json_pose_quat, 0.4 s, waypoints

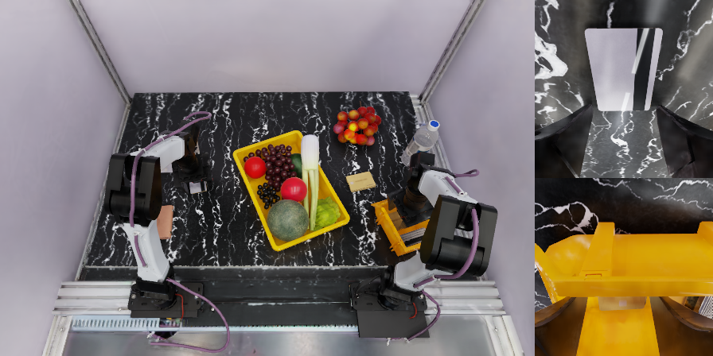R 232 -378 31, 5 -23 -97, -95 -31 3, 61. L 347 259 18, 14 2 -99, 22 -98 1, 65. Camera -172 14 963, 50 1 -86, 0 -100 -1
{"right": {"position": [0.232, -0.378, 0.031], "rotation": [0.081, 0.805, -0.581, 0.089], "gripper": 0.061}, "left": {"position": [0.347, 0.259, 0.018], "rotation": [0.005, -0.991, -0.109, -0.073], "gripper": 0.065}}

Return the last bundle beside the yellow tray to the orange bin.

{"right": {"position": [0.233, -0.376, 0.086], "rotation": [0.080, 0.808, -0.576, 0.096], "gripper": 0.062}, "left": {"position": [0.375, 0.295, 0.054], "rotation": [-0.001, -0.991, -0.110, -0.082], "gripper": 0.066}}
